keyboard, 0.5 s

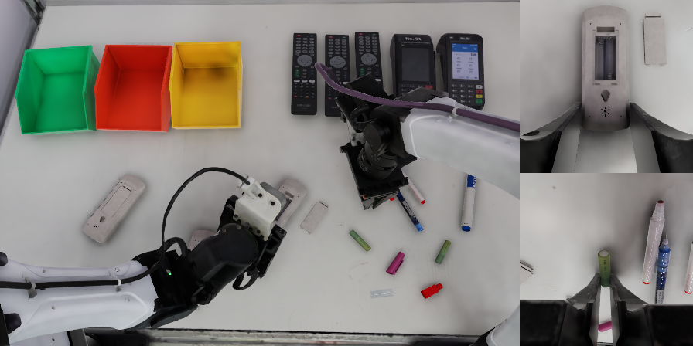R 168 690 263, -1 100 9, 97 -1 22, 9. L -24 683 203, 49 56 67, 81 1 -59, 49. Camera 703, -3 91 42, 100 4 0

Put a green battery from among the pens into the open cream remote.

R> a32 r49 s19 k4 e20 j6 x7 L> x19
